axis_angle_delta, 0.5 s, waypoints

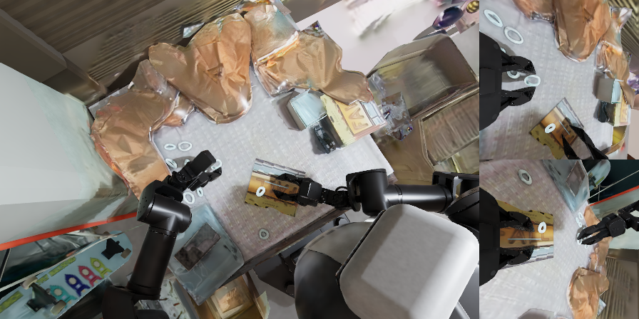R 244 -1 33, 53 49 -69, 67 -74 -1, 36. L 423 151 46, 6 -54 -84, -99 -12 1, 32. Camera 303 114 1021, 9 -5 -99, -52 -85 -1

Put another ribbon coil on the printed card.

right position: 0.0 0.0 0.3; rotation: -0.14 0.97 0.18 0.1; gripper: 3.6
left position: 0.3 -0.1 1.2; rotation: -0.60 -0.80 0.04 0.5; gripper: 2.3
